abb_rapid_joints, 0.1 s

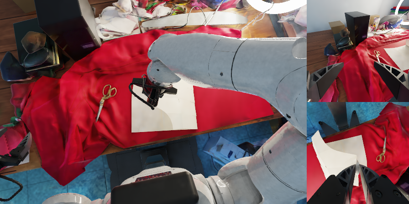R joints -120 82 117 -116 47 -23 34, 320 -38 227, -6 20 -98, 38 91 16, 9. L joints 131 -63 -167 -128 -16 49 -81, 256 421 276, 76 -29 -58, -36 -93 -1, 90. Camera 145 -14 869, 21 -4 -98, -19 -98 0
T_ROB_R: MoveAbsJ [-120.4,81.7,117.1,-115.7,47.0,-23.2,33.9], vmax, fine, tool0;
T_ROB_R: g_MoveTo 8.7;
T_ROB_L: MoveAbsJ [130.6,-63.4,-167.0,-127.9,-16.2,48.9,-80.7], vmax, fine, tool0;
T_ROB_L: g_MoveTo 89.8;

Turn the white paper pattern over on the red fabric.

T_ROB_R: MoveAbsJ [-128.2,90.6,120.7,-113.0,49.4,-14.2,29.3], vmax, fine, tool0;
T_ROB_R: g_MoveTo 0.0;
